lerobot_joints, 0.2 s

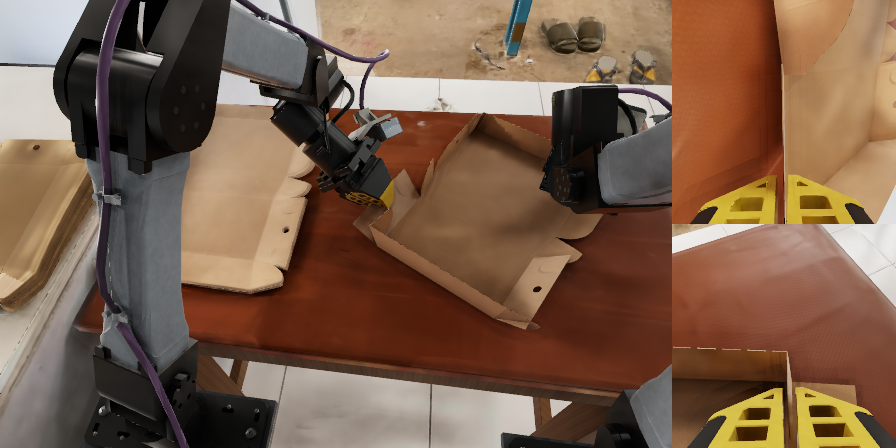R joints 7 100 39 14 30 22, 394 -261 29, 65 -41 -63, -48 -87 8, 2. L joints -13 123 79 -52 48 16, 325 27 28, -24 -71 -66, -34 -58 74, 1. Camera -84 -4 542, 57 15 -81, 15 -99 -8
{"right_j1.pos": 7.5, "right_j2.pos": 100.3, "right_j3.pos": 39.1, "right_j4.pos": 14.5, "right_j5.pos": 29.9, "right_j6.pos": 22.1, "right_grip.pos": 2, "left_j1.pos": -13.2, "left_j2.pos": 122.9, "left_j3.pos": 79.2, "left_j4.pos": -52.2, "left_j5.pos": 48.2, "left_j6.pos": 15.9, "left_grip.pos": 1}

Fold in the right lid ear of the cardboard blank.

{"right_j1.pos": 9.0, "right_j2.pos": 102.1, "right_j3.pos": 32.9, "right_j4.pos": 32.1, "right_j5.pos": 33.5, "right_j6.pos": 21.9, "right_grip.pos": 0, "left_j1.pos": -13.3, "left_j2.pos": 123.0, "left_j3.pos": 79.3, "left_j4.pos": -52.5, "left_j5.pos": 47.3, "left_j6.pos": 15.5, "left_grip.pos": 0}
